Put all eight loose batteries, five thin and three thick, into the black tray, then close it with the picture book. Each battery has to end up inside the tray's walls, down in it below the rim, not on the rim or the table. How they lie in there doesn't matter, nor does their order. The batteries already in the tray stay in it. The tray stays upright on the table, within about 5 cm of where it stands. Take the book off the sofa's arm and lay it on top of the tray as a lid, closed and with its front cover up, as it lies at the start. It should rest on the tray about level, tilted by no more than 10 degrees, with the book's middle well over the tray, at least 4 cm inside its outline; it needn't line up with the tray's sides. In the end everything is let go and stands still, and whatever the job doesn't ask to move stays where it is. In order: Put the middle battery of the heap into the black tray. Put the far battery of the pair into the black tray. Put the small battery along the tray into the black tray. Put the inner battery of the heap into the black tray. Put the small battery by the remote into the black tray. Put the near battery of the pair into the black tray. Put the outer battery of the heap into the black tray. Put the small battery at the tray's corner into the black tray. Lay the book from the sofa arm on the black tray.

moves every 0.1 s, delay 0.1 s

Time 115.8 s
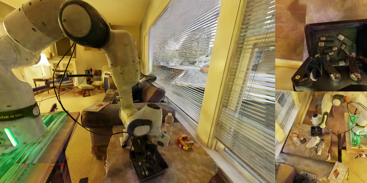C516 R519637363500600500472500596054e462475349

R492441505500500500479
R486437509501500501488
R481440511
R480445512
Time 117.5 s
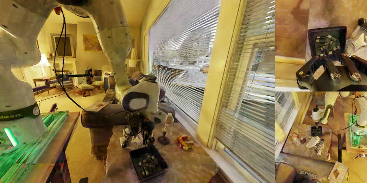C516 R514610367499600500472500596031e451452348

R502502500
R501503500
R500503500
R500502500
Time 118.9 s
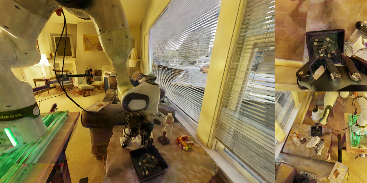C516 R510612368494600502472497596031e452453350

R456509519504498511500e498498512
R449508522506498513500e498498513
R444507525507498514500e497497514
R440506527508497515500e497497515
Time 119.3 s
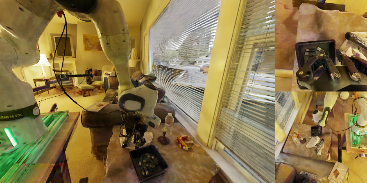C516 R498616375481598507471488595031e452454353

R436504530510497515500e497498515
R433503533511498515500e496498516
R431500536513498515500e496498516
R430498538514499514500e496498517
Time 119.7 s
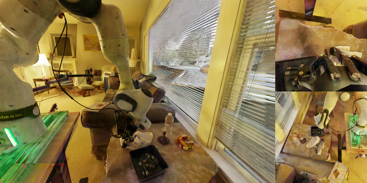C516 R480618386465592518473472592031e452454358

R430495540515499514500e495498517
R431492542516500513500e495498518
R433489543517501511500e494498518
R436487544518502509500e494497518
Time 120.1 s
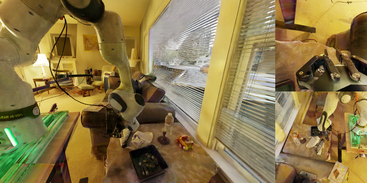C516 R459616401451580534479451585031e451454363

R440485544518503508500e493497517
R444484543518504506500e493498517
R449483542518506504500e493498517
R454483541518507502500e493498516
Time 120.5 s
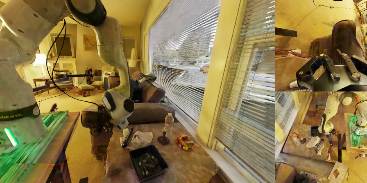C516 R442612418447566553487432572031e450455369

R459483538517507501500e493498516
R464484535515508499500e493498515
R470486532513509498500e493498514
R474487529512509496500e493498513
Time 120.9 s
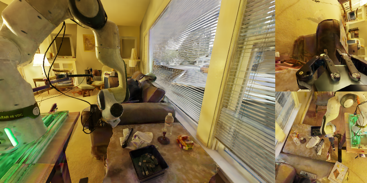C516 R432606434452553570493418557031e448455374

R478489525510509495500e493498513
R481491521509509494500e493498512
R484492516507508494500e493498511
R486494512506508494500e494498510
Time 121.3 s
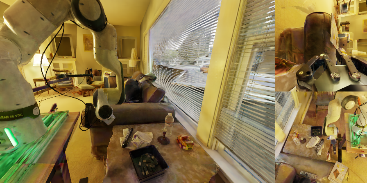C516 R428602446464544582493411545031e447456378

R488495508504507495500e494498508
R489497505503506496500e495498507
R490498501501505497500e495498506
R490500498500503497500e496497504
